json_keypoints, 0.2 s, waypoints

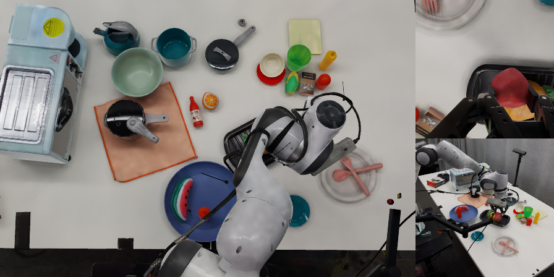R 559 -344 127, 0 1 -100, -54 84 1, 43. Camera 302 -82 1384, 21 1 -98, 2 -100 0
{"arm": {"points": [558.9, -345.0, 247.0, 575.8, -370.6, 126.8, 542.2, -317.8, 127.1]}}

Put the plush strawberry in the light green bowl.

{"arm": {"points": [576.1, -309.8, 246.0, 580.7, -319.4, 126.0, 569.3, -299.7, 126.1]}}
